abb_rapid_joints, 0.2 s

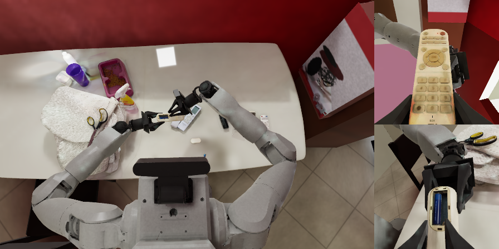R joints -43 -40 57 97 -41 -28 70, 476 29 283, -40 84 -38, 91 30 -30, 19. L joints 14 53 -45 -103 -123 24 -46, 462 78 253, 17 -96 22, 98 17 0, 44. Camera 79 -27 1302, 31 -2 -95, -2 -100 1
T_ROB_R: MoveAbsJ [-43.4,-39.7,56.9,96.9,-40.9,-28.1,69.9], vmax, fine, tool0;
T_ROB_R: g_MoveTo 18.8;
T_ROB_L: MoveAbsJ [13.6,53.0,-44.9,-102.7,-123.2,23.5,-45.7], vmax, fine, tool0;
T_ROB_L: g_MoveTo 44.1;

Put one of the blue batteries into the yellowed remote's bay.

T_ROB_R: MoveAbsJ [-43.5,-40.8,56.7,96.4,-40.9,-27.7,71.7], vmax, fine, tool0;
T_ROB_R: g_MoveTo 26.6;
T_ROB_L: MoveAbsJ [13.7,52.9,-44.9,-102.2,-123.1,23.8,-46.2], vmax, fine, tool0;
T_ROB_L: g_MoveTo 0.0;
